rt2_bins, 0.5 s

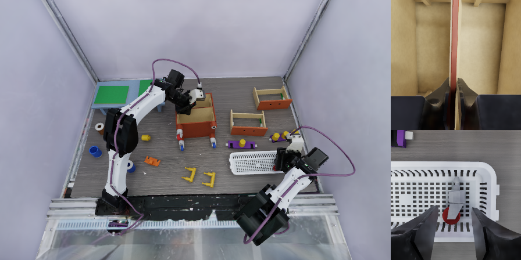R 175 -397 74, 72 2 -69, 3 -100 -1, 39. L 421 9 112, 11 -62 -78, -99 -11 -5, 8. Camera -164 -24 929, 51 0 -86, -1 -100 -1

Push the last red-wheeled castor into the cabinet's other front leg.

0 137 129 109 127 126 128 143 128 128 128 128 128 128 255
